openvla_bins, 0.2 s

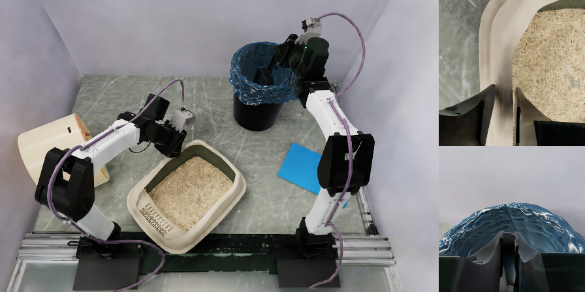R 197 -324 939, -27 -79 54, 92 -6 38, 11. L -146 20 973, 47 22 85, 67 55 -51, 21. Camera 965, 3 -51 -86

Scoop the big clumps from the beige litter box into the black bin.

133 126 128 125 119 133 0 128 128 128 128 128 128 36
